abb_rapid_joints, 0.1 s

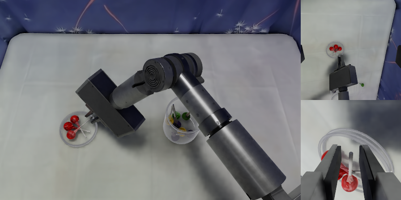R joints 150 -114 -112 -28 34 70 66, 512 163 34, 10 54 -84, -61 -64 -48, 15. L joints 115 -107 91 94 -21 45 -86, 456 384 415, 28 -2 -96, 96 0 28, 80. Camera 279 29 601, 45 -4 -89, -3 -100 3
T_ROB_R: MoveAbsJ [150.4,-113.8,-111.9,-28.2,33.8,69.7,65.9], vmax, fine, tool0;
T_ROB_R: g_MoveTo 15.4;
T_ROB_L: MoveAbsJ [114.7,-107.1,91.1,94.2,-20.6,45.3,-86.3], vmax, fine, tool0;
T_ROB_L: g_MoveTo 80.0;

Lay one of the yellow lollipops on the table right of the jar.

T_ROB_R: MoveAbsJ [150.5,-113.9,-112.0,-28.4,33.7,70.2,66.1], vmax, fine, tool0;
T_ROB_R: g_MoveTo 18.1;
T_ROB_L: MoveAbsJ [114.7,-107.2,91.0,94.6,-20.7,45.0,-86.3], vmax, fine, tool0;
